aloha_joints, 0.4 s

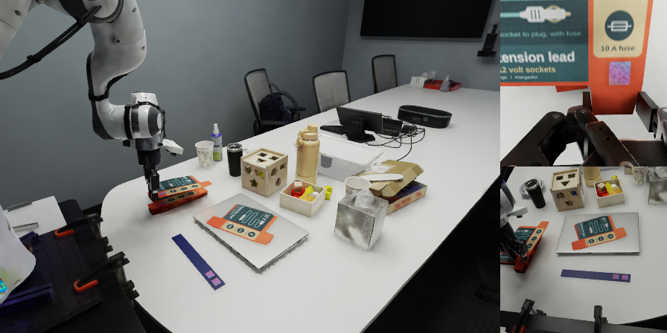R joints -2 40 27 -127 -42 149 -111, 419 236 99, -10 -9 -99, -18 -98 10, 49. Camera 123 -661 629, 57 69 -44, 77 -64 -2
[-0.036, 0.704, 0.464, -2.215, -0.736, 2.602, -1.942, 0.55]

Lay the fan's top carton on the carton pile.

[0.077, 0.855, 0.415, -2.071, -0.811, 2.601, -1.938, 0.44]
